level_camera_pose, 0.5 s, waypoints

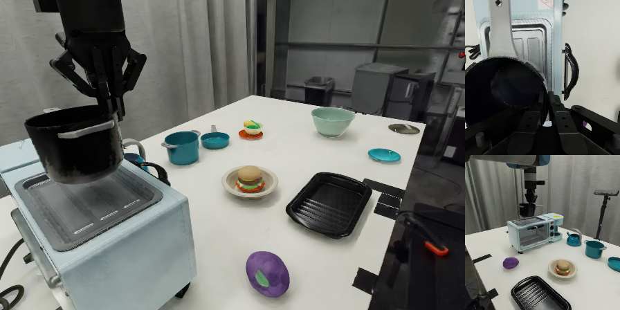R -186 120 390, -2 100 -3, 69 4 73, 5. Camera 442, -1 46 89, 100 3 0
R453530348498600497569504573005

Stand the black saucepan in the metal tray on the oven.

R452540344499600498568503573000
